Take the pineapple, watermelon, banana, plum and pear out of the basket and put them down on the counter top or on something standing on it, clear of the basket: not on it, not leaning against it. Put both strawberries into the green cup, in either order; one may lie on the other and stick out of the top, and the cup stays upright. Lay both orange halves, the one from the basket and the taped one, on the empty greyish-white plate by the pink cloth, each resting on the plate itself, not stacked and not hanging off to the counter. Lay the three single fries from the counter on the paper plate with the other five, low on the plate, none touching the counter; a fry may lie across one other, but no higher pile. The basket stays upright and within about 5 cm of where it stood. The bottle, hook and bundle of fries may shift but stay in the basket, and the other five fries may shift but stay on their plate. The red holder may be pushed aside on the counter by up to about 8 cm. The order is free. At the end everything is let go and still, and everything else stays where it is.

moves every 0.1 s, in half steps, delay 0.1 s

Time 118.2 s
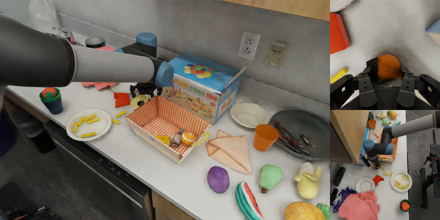C542 R478656432494599492599507508040

R500500500500500500460
R500500500500500500460
R500500500500500500460
hold
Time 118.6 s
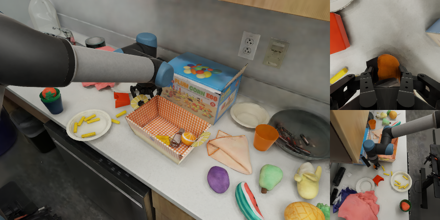C542 R478656432494599492599507508040

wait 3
R501484502
R501470502
R494448516501506498490
R490428530503512497490
R485428537503516495490
R483432538503516495490
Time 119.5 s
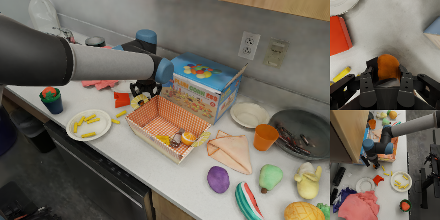C542 R477651434494599492600507505040

R487448528503512497490
R491462521503508497490
R493474512
R496480507
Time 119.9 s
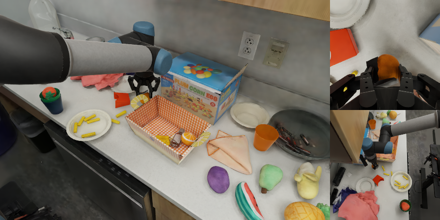C542 R476647437495600493600505500040

R497484505
R497484505
R497486505
R499490502
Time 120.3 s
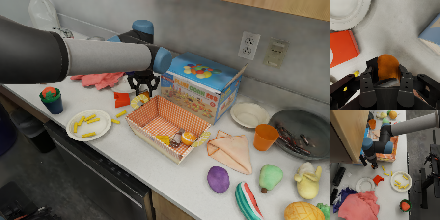C542 R476646437495600494600505499040

R499494502
hold
hold
hold
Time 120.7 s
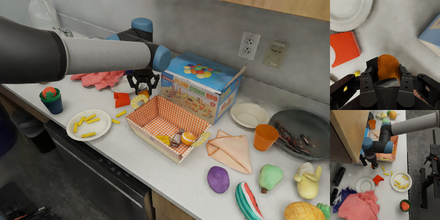C542 R476644438495600494600505499040

hold
R499504498
R499504498
R501504498
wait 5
R495502520500504500490
R480502572501512498490
R454502639505524495490
R419504703506534492490
R388508741508542490490
